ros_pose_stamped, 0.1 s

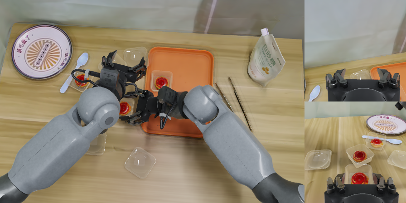R 499 77 28, 10 76 -64, 99 -13 0, 68. L 622 54 149, 78 -15 -61, -19 -98 -1, 80. Camera 154 -38 1223, 30 2 -96, 5 -100 0
right_pose: {position: {x: 0.4989, y: 0.0771, z: 0.0284}, orientation: {x: -0.682, y: -0.597, z: -0.318, w: 0.278}}
right_gripper: {position: 0.0678}
left_pose: {position: {x: 0.6221, y: 0.0543, z: 0.1489}, orientation: {x: 0.892, y: -0.089, z: 0.441, w: 0.040}}
left_gripper: {position: 0.0805}

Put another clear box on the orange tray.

right_pose: {position: {x: 0.4986, y: 0.0772, z: 0.0381}, orientation: {x: -0.682, y: -0.598, z: -0.317, w: 0.278}}
right_gripper: {position: 0.0648}
left_pose: {position: {x: 0.6221, y: 0.0545, z: 0.1489}, orientation: {x: 0.892, y: -0.089, z: 0.441, w: 0.039}}
left_gripper: {position: 0.0807}
